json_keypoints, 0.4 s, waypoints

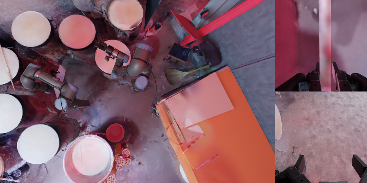R 419 -62 1152, 63 76 19, -12 -15 98, 87. L 432 635 237, 2 -2 -100, -46 -89 1, 24. Camera -156 -142 2408, 5 -12 -99, -28 -96 10
{"right": {"points": [344.0, -152.7, 1128.4, 425.8, -54.0, 1099.1, 412.5, -69.9, 1204.3]}, "left": {"points": [429.8, 637.5, 356.8, 422.1, 615.6, 237.0, 442.6, 655.0, 236.7]}}

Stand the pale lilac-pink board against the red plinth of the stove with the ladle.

{"right": {"points": [344.0, -152.6, 1128.5, 425.8, -54.0, 1099.0, 412.4, -69.9, 1204.5]}, "left": {"points": [432.0, 642.6, 333.7, 429.7, 631.7, 213.8, 438.9, 649.5, 213.6]}}
